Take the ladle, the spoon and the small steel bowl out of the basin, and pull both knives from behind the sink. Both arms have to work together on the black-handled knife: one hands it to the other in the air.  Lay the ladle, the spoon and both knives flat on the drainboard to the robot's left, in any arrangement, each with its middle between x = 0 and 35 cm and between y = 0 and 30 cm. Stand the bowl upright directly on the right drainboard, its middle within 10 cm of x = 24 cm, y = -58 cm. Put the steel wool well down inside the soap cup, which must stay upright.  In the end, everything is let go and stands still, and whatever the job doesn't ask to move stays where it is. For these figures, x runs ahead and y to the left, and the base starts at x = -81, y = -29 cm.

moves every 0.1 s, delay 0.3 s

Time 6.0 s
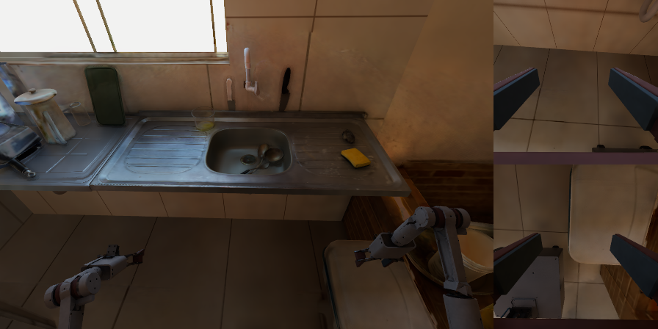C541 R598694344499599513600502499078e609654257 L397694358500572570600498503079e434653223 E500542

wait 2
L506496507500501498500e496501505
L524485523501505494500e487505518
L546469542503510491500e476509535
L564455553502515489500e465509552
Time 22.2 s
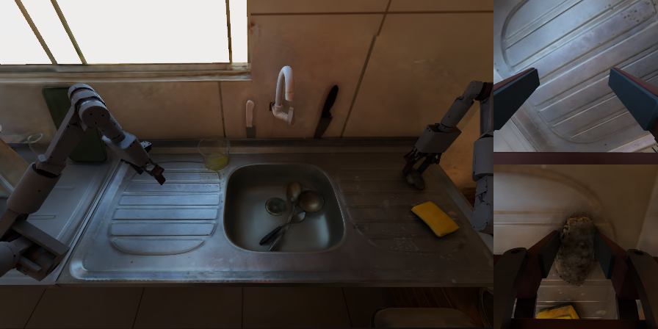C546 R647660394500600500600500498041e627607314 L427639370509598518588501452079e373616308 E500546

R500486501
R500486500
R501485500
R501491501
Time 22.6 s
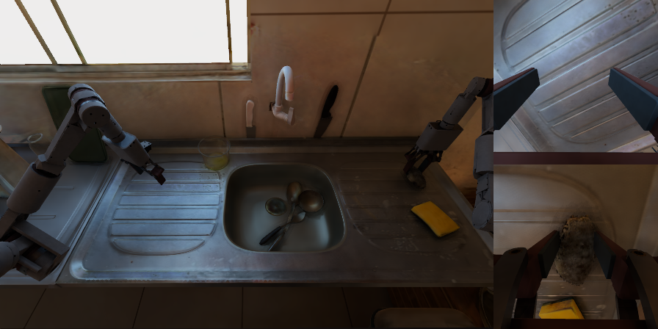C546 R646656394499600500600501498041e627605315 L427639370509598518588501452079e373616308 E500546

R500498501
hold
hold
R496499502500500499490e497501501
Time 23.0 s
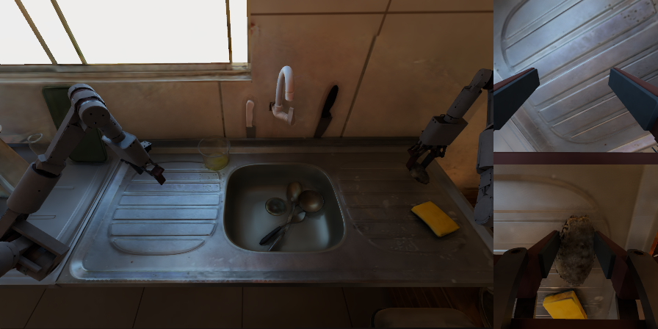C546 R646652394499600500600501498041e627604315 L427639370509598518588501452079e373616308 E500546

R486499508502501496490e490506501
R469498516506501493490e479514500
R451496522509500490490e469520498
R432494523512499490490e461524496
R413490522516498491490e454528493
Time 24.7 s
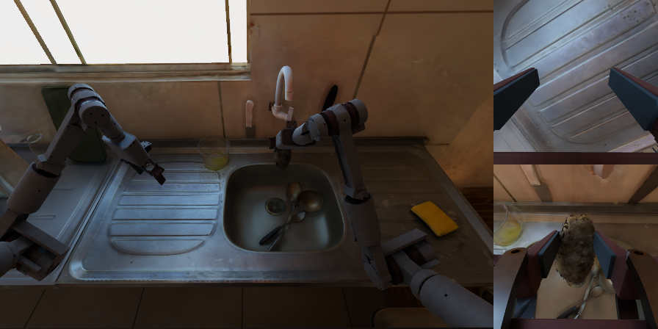C546 R525622390495573568600504503041e573631298 L427639370509598518588501452079e373616308 E500546

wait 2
R493499505501499500490e498498501
R475498516502495500490e493492506
R453497527502490500490e486485512
R435496535504487499490e481478516
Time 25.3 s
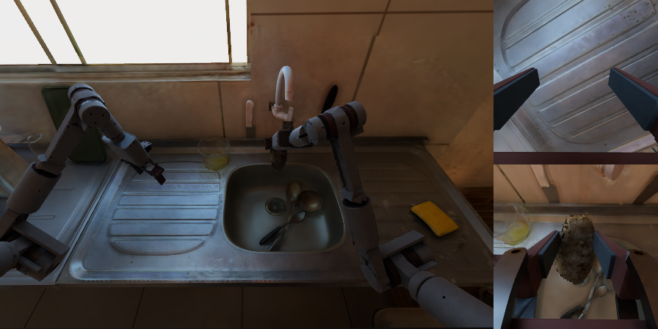C546 R523621390493572569600506504041e571630298 L427639370509598518588501452079e374616308 E500546

R424497537505485499490e478474518
R422498534504485499490e477471517
R428500528504487499490e477471515
R438501522504489499490e480474512
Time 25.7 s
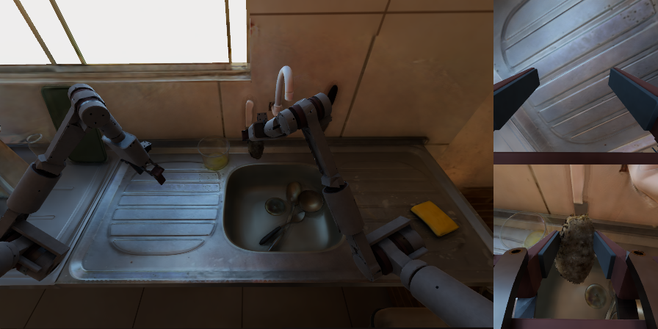C546 R501621402482568571598505520041e565624302 L427639370509598518588501452079e373616308 E500546

R455502515503492499490e485480508
R474500509502495499490e491488505
R490499503e497495502
R498500500
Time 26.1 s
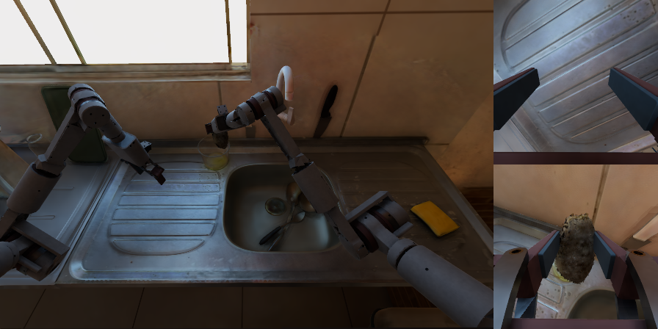C546 R470621414469563571592502539041e557614308 L427639370509598518588501452079e373616308 E500546

hold
hold
hold
R499505500
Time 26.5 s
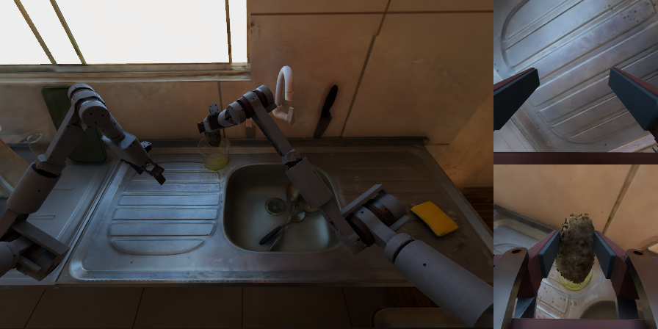C546 R467621415468563571591501541041e555611309 L427639370509598518588501452079e374616308 E500546

R499511500
R500512500
R500514500
R499514500
R499514500
R499513500500500501490
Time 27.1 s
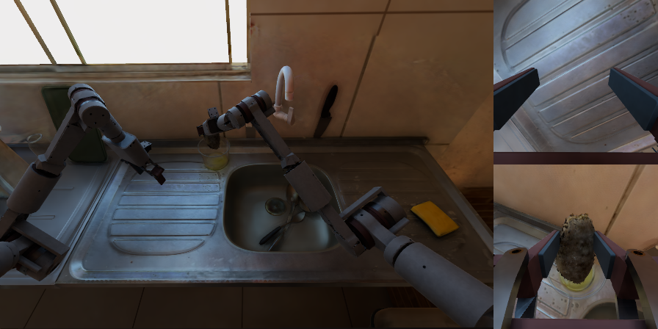C546 R466625415467563571591501542041e555613308 L427639370509598518588501452079e374616308 E500546

R500513500e508505500
R500514499e508504501
R501514500
R501513500
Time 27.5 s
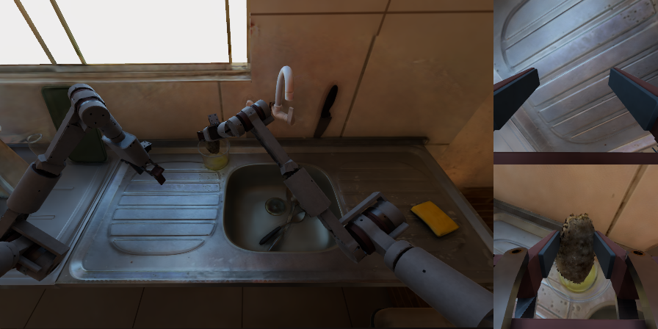C546 R465631415466562571591502542041e556615306 L427639370509598518588501452079e374616308 E500546

R501514500
R501514500
R501514500
R501514499
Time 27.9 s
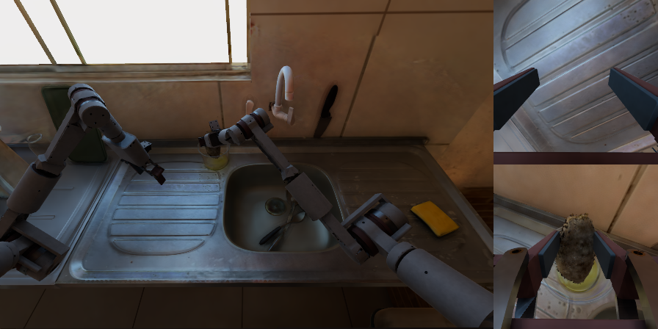C546 R465636415466562571591502542041e557617306 L427639370509598518588501452079e374616308 E500546

R500513499
R500510500
R501507500e506500503
R500502500500500500516e506499504
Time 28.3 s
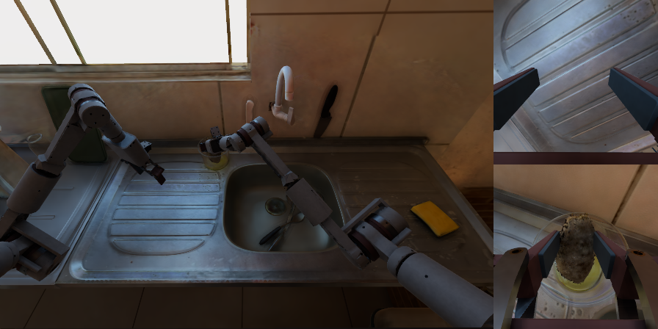C546 R465642415466562571591502542041e558619305 L427639370509598518588501452079e374616308 E500546

R501501500501500499516
R501500500500500500514
hold
hold
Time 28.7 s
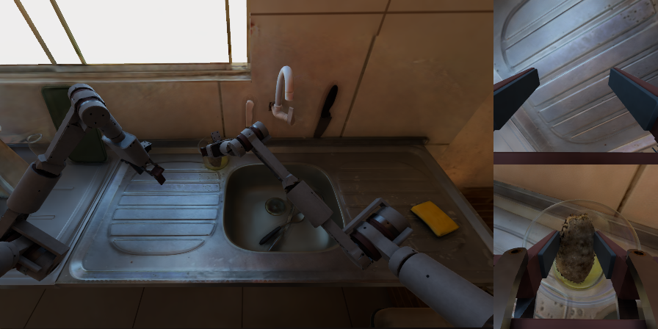C546 R466646414467563571591501541052e559619305 L427639370509598518588501452079e374616308 E500546

hold
hold
R501494498
R502489496
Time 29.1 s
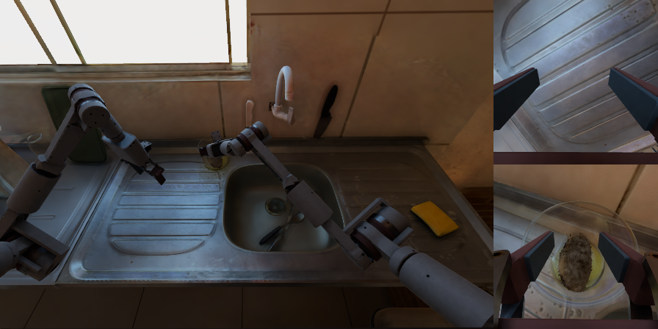C546 R466646414467563571591501541055e560619305 L427639370509598518588501452079e374616308 E500546

R502488496
R502488496
R502488495
R502488495
R502488496
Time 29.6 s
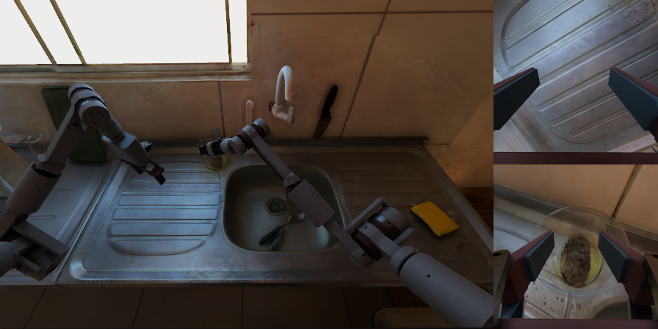C546 R466642413467563571591501541055e560620305 L427639370509598518588501452079e374616308 E500546

R503488496
R502488495
R502488495
R501492498
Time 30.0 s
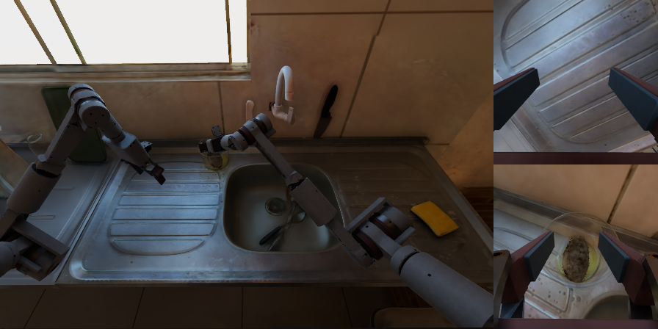C546 R467637411467563571591501541055e561619305 L427639370509598518588501452079e374616308 E500546

R500497500
hold
hold
hold
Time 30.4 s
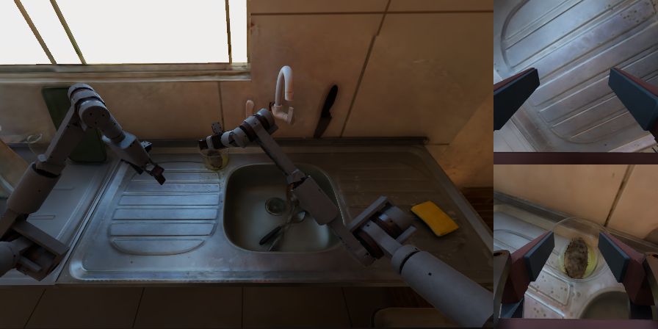C546 R468633409467562571591501541055e562619306 L427639370509598518588501452079e373616308 E500546

R507493500504496495500e510500504
R521480498511489485500e530499513
R531475493516484478500e544496518
R526484492512487482500e537497514
R513495498505496492500e516498506
R503498500
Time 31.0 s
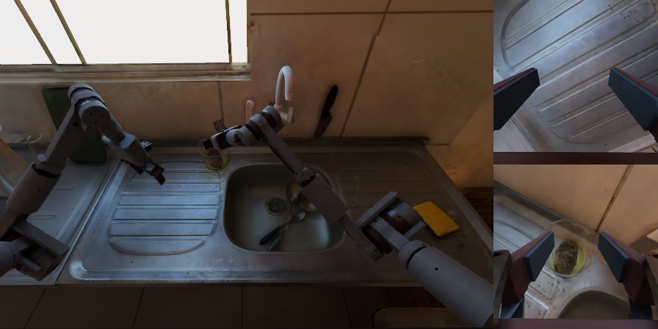C546 R473628408467560573584483551055e567619309 L427639370509598518588501452079e374616308 E500546

hold
hold
hold
R507504499500498497500e508500501
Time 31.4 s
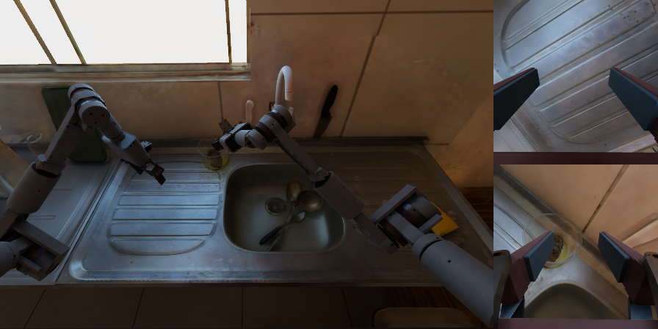C546 R479626407469558576577469555055e577618312 L427639370509598518588501452079e373616308 E500546

R529518496499495490500e527502504
R556536489498491481500e551503504
R580552480496487474500e570502502
R598563467493484469500e583499497
R608568454490483467500e587495489
R610565444487482469500e583492482
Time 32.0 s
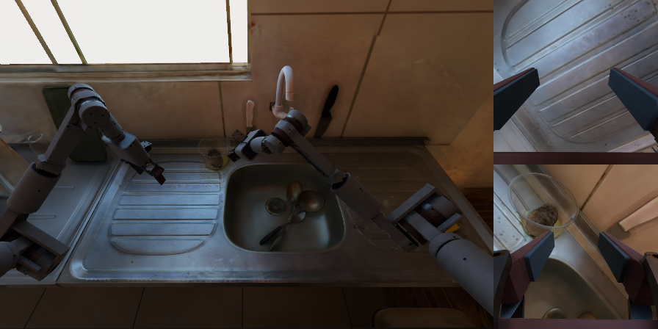C546 R499640400474568569558453567055e596618312 L427639370509598518588501452079e373616308 E500546

R601556440486483473500e574490478
R583542447487487479500e557490479
R552524466491493488500e534493486
R520508487497498496500e513497494
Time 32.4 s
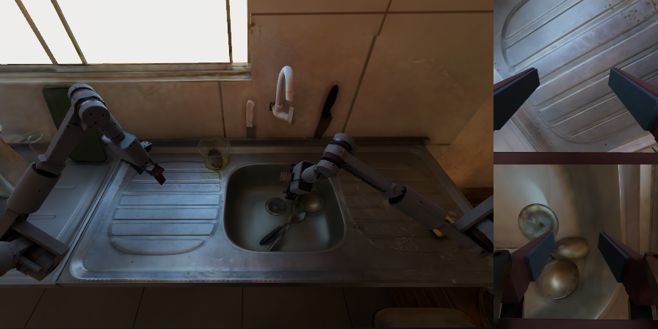C546 R539665379491585552517450585055e624617309 L427639370509598518588501452079e374616308 E500546

R504501498
hold
hold
hold
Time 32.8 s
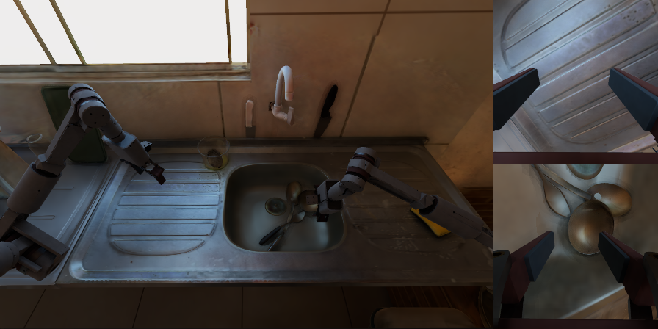C546 R557674367500591542501458591055e638615303 L427639370509598518588501452079e373616308 E500546

R500505500500500500475
R499510500500499500475
R499511500500499500484e493519487
R500512501e490524483
R498512500
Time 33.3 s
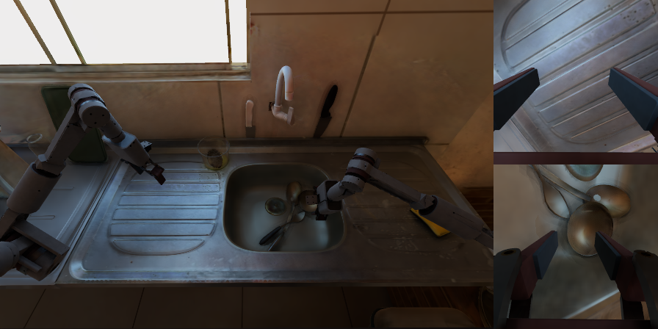C546 R557675367499590543500457590031e638617302 L427639370509598518588501452079e373616308 E500546

R499513500
R500512502e490517487
R501511502e488519485
R499508499
